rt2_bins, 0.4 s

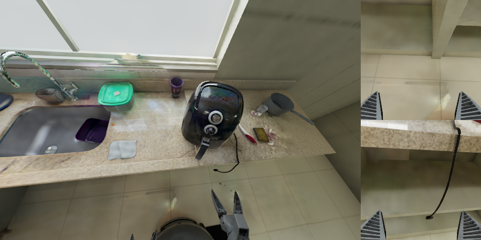R 579 -230 -80, 76 -23 -61, -18 -97 14, 119. L 427 225 -234, 48 -1 -88, 1 -100 2, 119. Base. Camera 674 81 625, 48 -15 -86, -12 -99 10

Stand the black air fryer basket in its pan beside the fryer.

0 157 123 207 129 86 88 2 128 128 128 128 128 128 2 128 128 128
